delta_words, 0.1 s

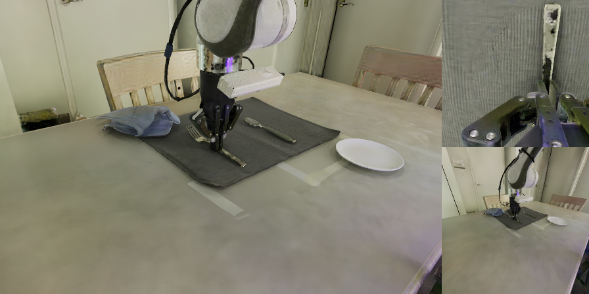R 5 314 587, 2 100 0, -75 2 -66, 9. Camera 330, 2 48 88, 100 -5 0

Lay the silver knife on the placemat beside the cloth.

R left 3 tipleft 1 close 9
